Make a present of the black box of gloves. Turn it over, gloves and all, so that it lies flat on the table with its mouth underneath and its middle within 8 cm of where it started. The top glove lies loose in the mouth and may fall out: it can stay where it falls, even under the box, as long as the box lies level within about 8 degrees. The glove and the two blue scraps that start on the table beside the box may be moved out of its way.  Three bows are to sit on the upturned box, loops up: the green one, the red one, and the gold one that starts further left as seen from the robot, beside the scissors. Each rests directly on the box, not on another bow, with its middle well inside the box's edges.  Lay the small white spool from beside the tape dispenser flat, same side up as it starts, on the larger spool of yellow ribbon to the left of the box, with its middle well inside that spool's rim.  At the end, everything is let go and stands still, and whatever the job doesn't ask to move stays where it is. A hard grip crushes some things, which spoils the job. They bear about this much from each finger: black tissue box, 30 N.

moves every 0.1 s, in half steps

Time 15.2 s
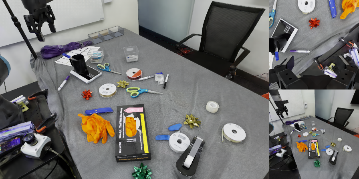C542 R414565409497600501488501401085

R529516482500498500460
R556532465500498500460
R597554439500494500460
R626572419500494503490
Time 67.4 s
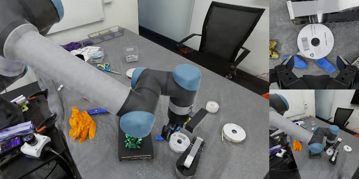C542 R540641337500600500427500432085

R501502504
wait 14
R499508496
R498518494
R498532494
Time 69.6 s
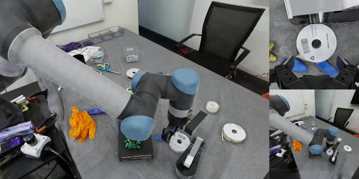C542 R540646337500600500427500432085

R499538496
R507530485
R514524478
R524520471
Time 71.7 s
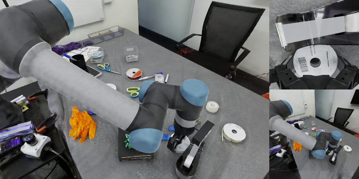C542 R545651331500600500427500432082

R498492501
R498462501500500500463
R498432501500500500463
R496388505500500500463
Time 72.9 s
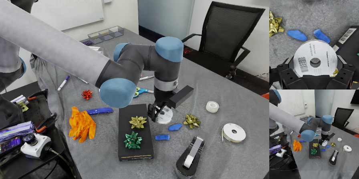C542 R526625351500600500424500434079

R348492653500508500490
R347494654499508498490
R347496654499508498490
R347496654499508498490
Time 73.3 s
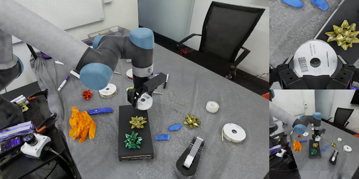C542 R508625369500600500422500437079

R347496654500508500490
R347496654500508500490
R347496654500508500490
R347498654502508499490
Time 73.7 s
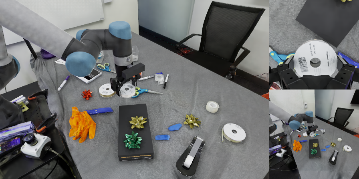C542 R492625385499600500420499439079

R347498654500508497490
R350506649500510497490
R354514647499510498490
R378538622500508500490
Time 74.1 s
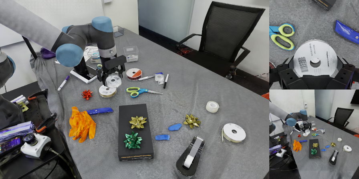C542 R474625403500600500418500442079

R401558599
R431580568
R453596545
R471598525
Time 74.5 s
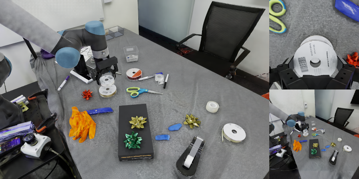C542 R463633415500600500417500444079

R483594514
R490570507
R493548505
R495528503
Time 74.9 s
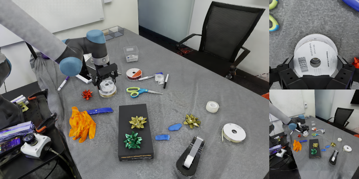C542 R461643416500600500417500444079

R495516503
R495508503
R495506503
R497504502
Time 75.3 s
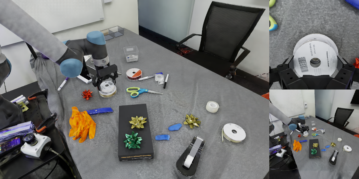C542 R461644416500600500417500444079

R497502502
hold
hold
hold
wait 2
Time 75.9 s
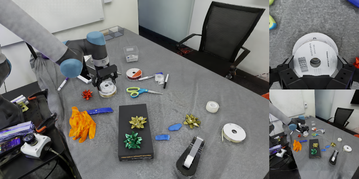C542 R460644416500600500417500444079

R502498499500500500514
R502496499500500500506
R502494499500500500506
R502492499500500500506
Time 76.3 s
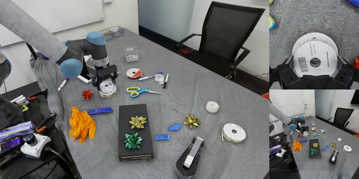C542 R460645416499600500417499444079

R502480499499500498506
R503470500
R489448495500502497500
R473430490500506497500
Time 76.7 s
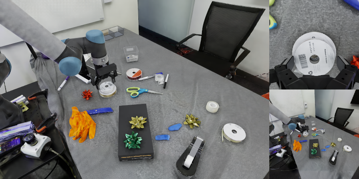C542 R460642416500600500417499445085

R431434478502512499500
R391442467502518499500
R360470457500524500500
R342494452500528500500
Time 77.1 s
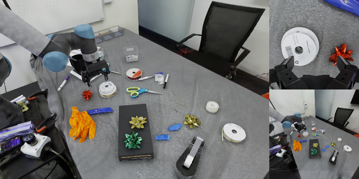C542 R451635414500600500414500449085

R365526458500524500500
R393548465499520498500
R432544477499512498500
R461532486500508497500
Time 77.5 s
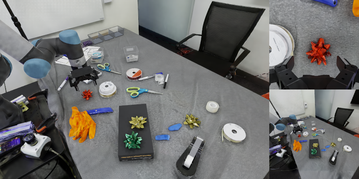C542 R434639409500600500410500457085

R481520491
R491510494
R497506495
R499504498
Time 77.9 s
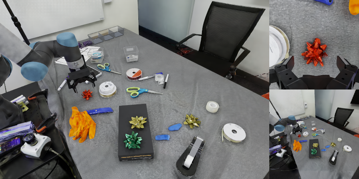C542 R432641408500600500409500459085

R500502497
hold
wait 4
R503510498
R505522494
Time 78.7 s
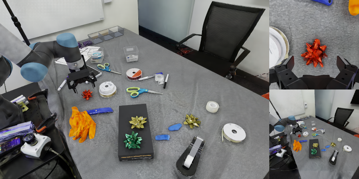C542 R432641408500600500409500459085

R505534494
R504542495
R500540497
R499534498
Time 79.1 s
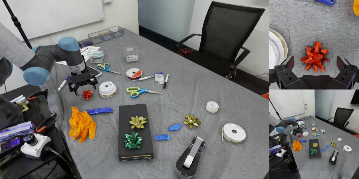C542 R433646407500600500409500459085

R500526500
R500518500
R500510500
R500506500
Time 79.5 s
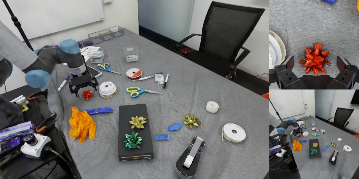C542 R433648407500600500409500459085

hold
hold
hold
hold
hold
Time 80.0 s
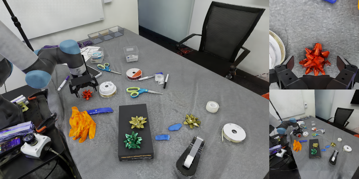C542 R433648407501600500409501459085

R500500500498500501460
R500500500498500501460
R500500500498500501460
R500498500
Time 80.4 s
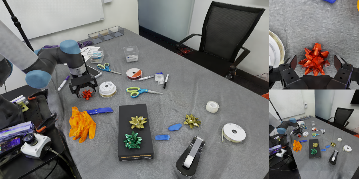C542 R433649407500600500409500459067

R501496502500500500466
R501496502500500500481
R503468500500500500495
R503440500
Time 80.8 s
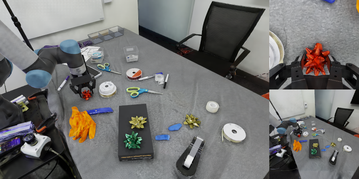C542 R433648407499600499409499459044

R513402494
R524370488
R556370465500506497500
R587380444500514497500
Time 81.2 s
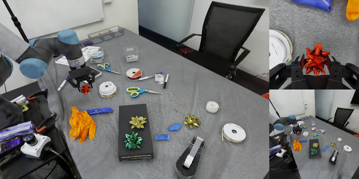C542 R435635405499600499409499459044

R620412421500520497500
R641442406500526497500
R656466395502528499500
R663482391502528499500
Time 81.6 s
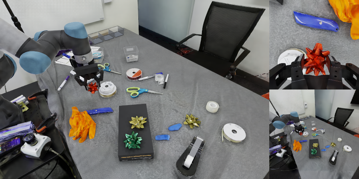C542 R451627395500600500405500469044

R667490386500528500500
R667496386500528500500
R668498384500528500500
R668500384500528500500
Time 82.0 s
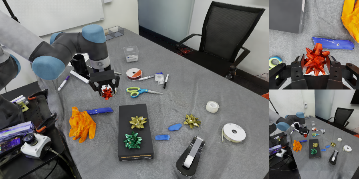C542 R469626384500600500402500478044

R663508388500528500500
R658516391500528500500
R626532412500522500500
R595544433500516500500
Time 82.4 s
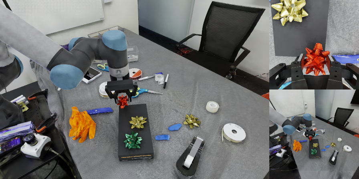C542 R488627371499600500401499490044

R559538456500510500500
R533528474500506500500
R518516485
R510508490
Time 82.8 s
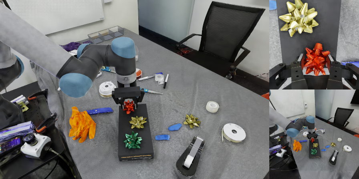C542 R495632366499600500400499493044

R505502494
R504500495
R504500495
R503500498
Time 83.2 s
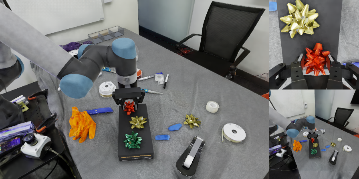C542 R495632366499600500400499494044

hold
hold
hold
hold
R498498501500500500540
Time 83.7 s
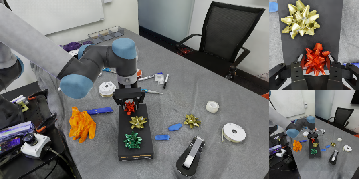C542 R495632366499600500400499494044

R498496501500500500540
R498494501500500500540
R498492501500500500540
R498480501500500500532
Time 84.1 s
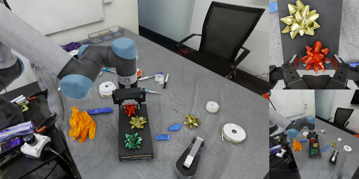C542 R495632366499600500400499494075

R498470501500500500518
R500434500
R500404500
R495366493
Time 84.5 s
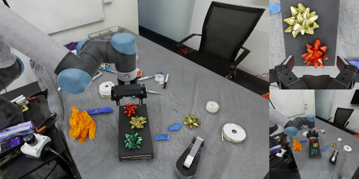C542 R495628366499600500400499494085

R492338486
R484324474
R480316465
R479338463
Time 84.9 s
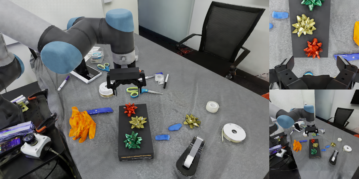C542 R494607363499600500400499494085

R479360466
R484402474
R489436484
R493462490
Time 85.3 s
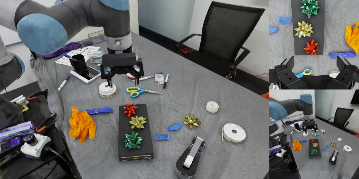C542 R492595360499600500400499494085

R495478496
R497486500
R497492500
R500496500
